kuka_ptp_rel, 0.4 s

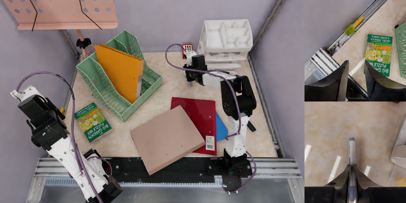R joints 16 120 79 1 -3 -4, 513 -151 48, 72 26 -65, 34 -94 0, 9. L joints 43 41 67 -61 -2 -1, 139 440 288, 58 57 -58, 70 -71 0, 30. Camera -169 13 937, 50 4 -87, 1 -100 -4

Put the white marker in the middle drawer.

R: PTP_REL {A1 -0.07, A2 0.06, A3 -0.19, A4 0.34, A5 -0.23, A6 0.15}
R: GRIP(0.0)
L: GRIP(29.5)
